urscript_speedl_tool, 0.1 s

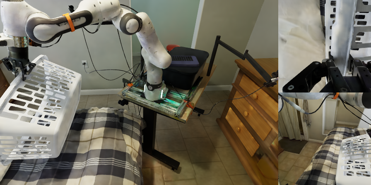R -576 408 689, -29 96 -7, 96 29 4, 24. Camera 900, 0 59 81, 100 0 0

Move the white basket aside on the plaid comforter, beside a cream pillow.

speedl(in_tool([-0.022, 0.025, 0.119, 0.00, 0.16, -0.06]), a=5)
rq_move(255)
